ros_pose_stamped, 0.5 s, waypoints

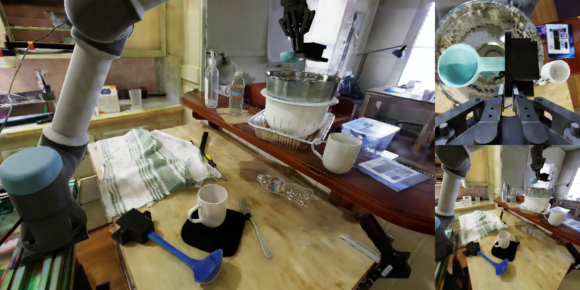R 715 -159 486, 26 -16 -95, -24 -97 10, 10. Camera 103 -602 495, 53 71 -46, 82 -58 5
pose: {position: {x: 0.7148, y: -0.1587, z: 0.4860}, orientation: {x: 0.982, y: -0.111, z: 0.140, w: 0.065}}
gripper: {position: 0.0098}

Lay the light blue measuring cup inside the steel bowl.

pose: {position: {x: 0.7501, y: -0.1675, z: 0.3859}, orientation: {x: 0.982, y: -0.112, z: 0.140, w: 0.065}}
gripper: {position: 0.0000}
